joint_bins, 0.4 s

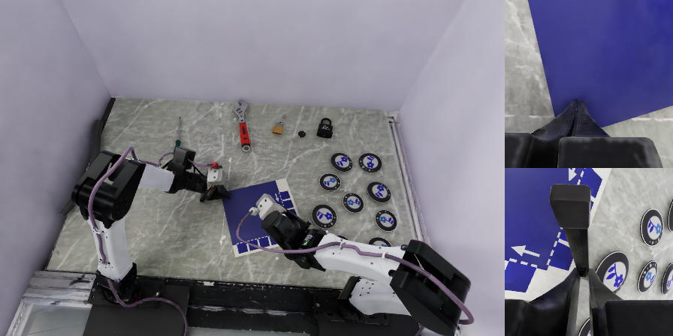R joints 57 74 27 -7 38 -13, 230 -152 66, 77 6 -63, 55 -56 62, 9. L joints -18 114 50 9 60 50, 319 62 20, 2 -92 -40, -100 -2 -1, 0. Camera -133 -42 920, 53 3 -85, 6 -100 1

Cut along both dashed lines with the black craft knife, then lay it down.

131 136 131 127 129 133 1 128 128 127 130 128 128 0
